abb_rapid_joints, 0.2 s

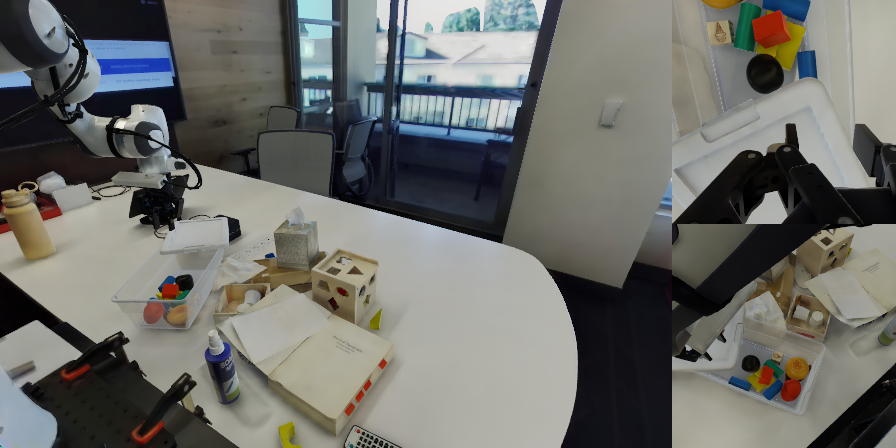R joints 39 44 -4 -93 8 129 7, 535 386 210, -13 -1 -99, -35 94 3, 46. Camera 8 -525 666, 77 45 -45, 50 -87 -1
MoveAbsJ [38.5,43.7,-4.5,-92.6,8.2,129.2,7.3], vmax, fine, tool0;
g_MoveTo 45.6;

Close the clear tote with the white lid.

MoveAbsJ [37.0,52.2,-1.2,-78.4,2.8,121.9,-9.2], vmax, fine, tool0;
g_MoveTo 45.7;
